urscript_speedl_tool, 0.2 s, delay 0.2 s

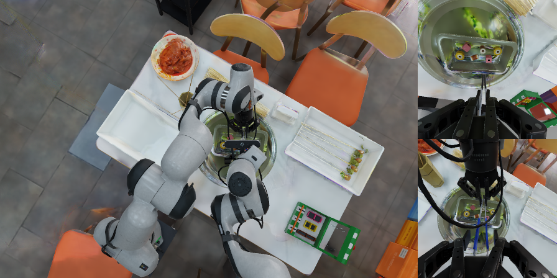R 135 1203 103, 15 93 33, 99 -15 -1, 52. L 147 1297 199, 12 83 -55, 99 -14 0, 14. Camera 1475, 0 99 14, 100 0 0

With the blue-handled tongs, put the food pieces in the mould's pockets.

speedl(in_tool([-0.002, 0.002, 0.000, 0.00, 0.00, 0.00]), a=5) # right
rq_move(108) # right
speedl(in_tool([0.000, 0.000, 0.000, 0.00, 0.00, 0.00]), a=5) # left
rq_move(224) # left
